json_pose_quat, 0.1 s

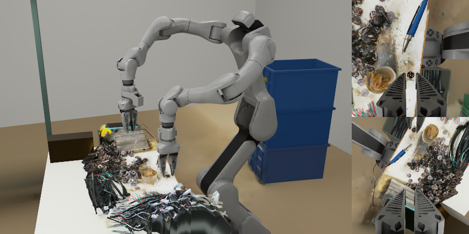R 555 -134 148, 1 0 -100, 90 43 1, 30. L 446 146 16, 0 0 -100, -100 0 0, 34. Camera 962 1689 891, -32 -88 -34, -94 34 0
{"right": {"position": [0.555, -0.134, 0.148], "rotation": [0.003, 0.535, 0.845, 0.001], "gripper": 0.030}, "left": {"position": [0.446, 0.146, 0.016], "rotation": [0.001, -0.708, 0.707, 0.001], "gripper": 0.034}}

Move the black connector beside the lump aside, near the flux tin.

{"right": {"position": [0.553, -0.123, 0.121], "rotation": [0.002, 0.536, 0.844, 0.001], "gripper": 0.031}, "left": {"gripper": 0.035}}
